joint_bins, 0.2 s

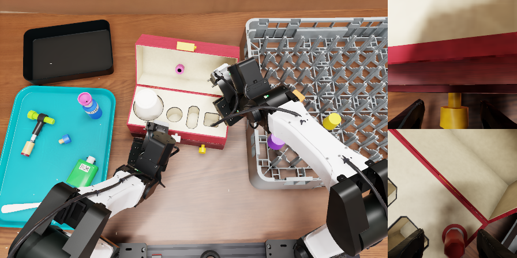R joints 25 99 70 -34 -5 -9, 376 -59 123, 40 29 -87, 57 -82 -1, 40. L joints -30 90 26 9 -26 -6, 302 152 22, 65 10 -75, -16 -95 -27, 45. Camera 32 36 907, 33 -1 -94, -2 -100 1

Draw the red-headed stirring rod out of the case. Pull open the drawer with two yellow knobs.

128 128 128 129 128 128 107 128 128 128 128 128 128 119
